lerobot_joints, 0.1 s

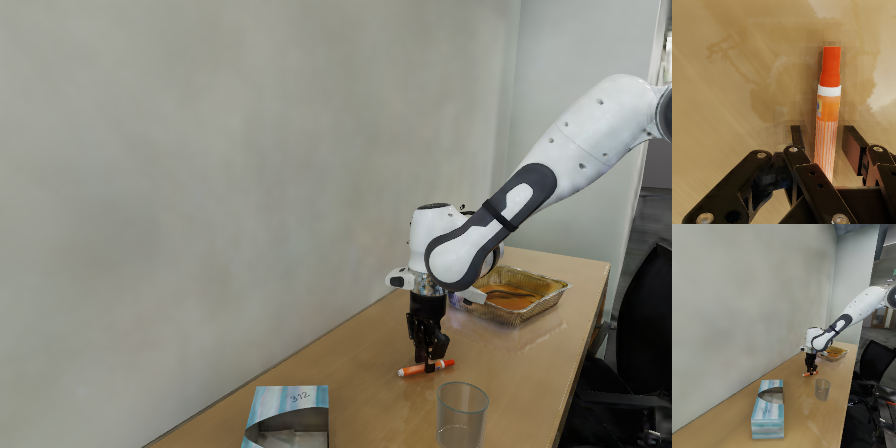R joints 2 31 -4 -112 4 142 -58, 619 -22 20, -1 0 -100, -79 61 0, 38. Camera 309 771 518, 55 -80 -23, -82 -57 0
{"j1.pos": 1.8, "j2.pos": 31.3, "j3.pos": -4.2, "j4.pos": -111.5, "j5.pos": 3.6, "j6.pos": 142.0, "j7.pos": -58.3, "grip.pos": 43}

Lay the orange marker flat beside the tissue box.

{"j1.pos": 1.7, "j2.pos": 31.3, "j3.pos": -4.0, "j4.pos": -112.5, "j5.pos": 3.7, "j6.pos": 143.0, "j7.pos": -58.5, "grip.pos": 43}
